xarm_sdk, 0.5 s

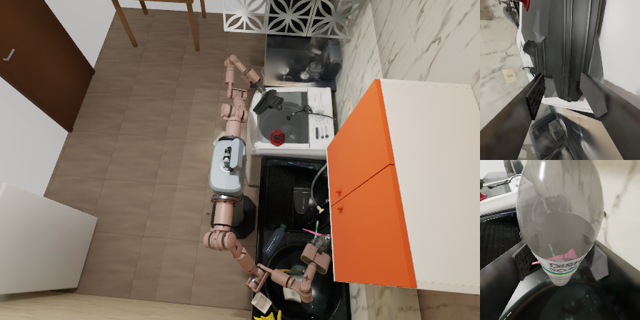R 586 -309 201, 44 77 -46, 87 -49 0, 57. L 169 801 145, 73 -41 -54, -44 32 -84, 49. Camera 112 -526 1826, -4 39 -92, 100 9 0
right.set_servo_cartesian([586.2, -309.0, 201.1, -179.7, -62.7, 60.3])
right.set_gripper_position(588)
left.set_servo_cartesian([168.8, 800.9, 145.2, -122.6, 2.9, -121.2])
left.set_gripper_position(511)

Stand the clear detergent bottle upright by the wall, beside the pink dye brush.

right.set_servo_cartesian([713.7, -348.7, 186.4, -180.2, -62.8, 46.7])
right.set_gripper_position(528)
left.set_servo_cartesian([167.6, 799.9, 141.8, -122.5, 2.4, -120.9])
left.set_gripper_position(519)
